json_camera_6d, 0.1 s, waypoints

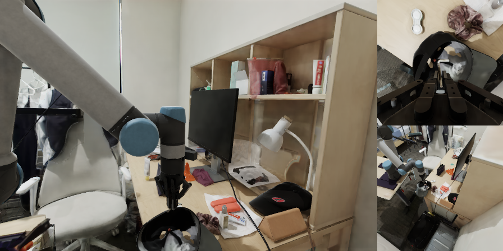R -52 245 582, -2 99 14, 86 9 -49, 8. Camera 451, 3 -99 -14
{"arm": {"position": [-0.052, 0.245, 0.582], "rotation": [0.502, -0.108, 0.858, 0.865, 0.089, -0.495], "gripper": 0.008}}

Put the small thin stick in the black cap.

{"arm": {"position": [-0.049, 0.244, 0.554], "rotation": [0.486, -0.108, 0.867, 0.874, 0.090, -0.478], "gripper": 0.000}}
